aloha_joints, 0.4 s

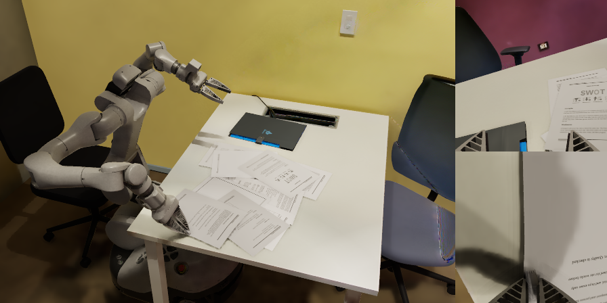R joints -153 -77 90 -114 -23 60 49, 383 -353 23, 40 28 -87, 17 91 37, 8. L joints 128 40 -137 -168 -158 63 36, 304 280 252, 92 -2 -38, -13 -96 -26, 65. Camera 932 -1404 1175, -28 78 -56, 94 34 0
[2.226, 0.704, -2.383, -2.927, -2.751, 1.098, 0.634, 0.54, -2.668, -1.340, 1.570, -1.984, -0.406, 1.044, 0.852, 0.06]

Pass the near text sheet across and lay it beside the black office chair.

[2.226, 0.704, -2.383, -2.927, -2.751, 1.098, 0.634, 0.55, -2.542, -1.277, 1.419, -1.767, -0.584, 1.216, 0.405, 0.00]
